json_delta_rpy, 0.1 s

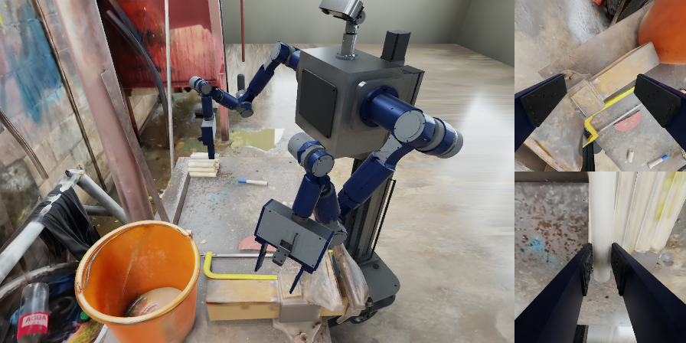R 379 -358 108, 1 2 -100, -30 -96 -2, 21. L 387 402 211, 27 1 -96, 62 -77 16, 86. Camera 582 817 820, -28 -78 -56, -94 34 0

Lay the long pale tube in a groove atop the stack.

{"right": {"position": {"x": 1.5, "y": -10.4, "z": -0.1}, "rotation": {"roll": -0.4, "pitch": 0.1, "yaw": -1.3}, "grip": 0.00}}
